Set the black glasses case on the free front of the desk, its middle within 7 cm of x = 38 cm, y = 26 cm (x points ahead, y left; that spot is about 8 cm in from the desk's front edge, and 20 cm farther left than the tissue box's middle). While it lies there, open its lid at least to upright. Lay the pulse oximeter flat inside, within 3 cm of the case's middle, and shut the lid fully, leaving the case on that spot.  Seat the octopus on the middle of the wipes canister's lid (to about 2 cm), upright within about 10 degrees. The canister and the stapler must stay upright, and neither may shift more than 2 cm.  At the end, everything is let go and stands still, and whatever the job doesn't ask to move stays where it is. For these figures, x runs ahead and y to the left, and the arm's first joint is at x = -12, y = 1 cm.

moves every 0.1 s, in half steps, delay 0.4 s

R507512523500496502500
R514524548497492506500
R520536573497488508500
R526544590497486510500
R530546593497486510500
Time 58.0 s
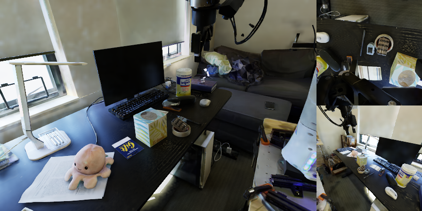C526 R541531408509596526449527418088e640448336

R530546593499484510500
R528544591499484510500
R528544591499484510500
R521532565499486506500
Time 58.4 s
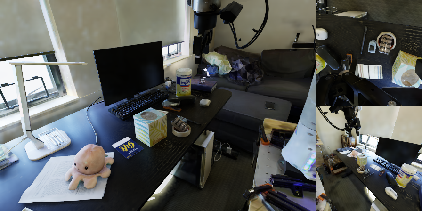C526 R543536417504597524452523416088e640447338

R521532567501486506500
R521534571501486506500
R525540584501484508500
R521532565499488506500
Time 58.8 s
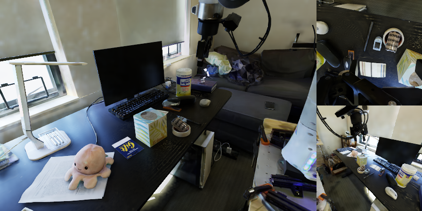C526 R547542430497598521456518412088e638446342

R521534569499488506500
R519534571499486508500
R519538583499486510500
R513528566497488508500
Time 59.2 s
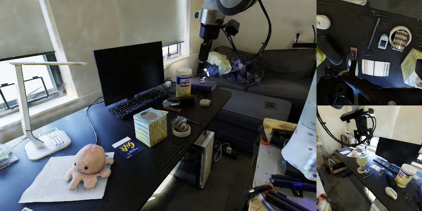C526 R550546440493598520460516410088e635445347

R513530570497488508500
R508530576497486510500
R509534586496486512500
R505528567499488508500
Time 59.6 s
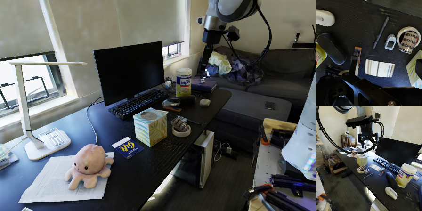C526 R554552449488597519464514408088e632444352

R506530572499488506500
R506532575499486508500
R508536588499486510500
R508528574501488506500
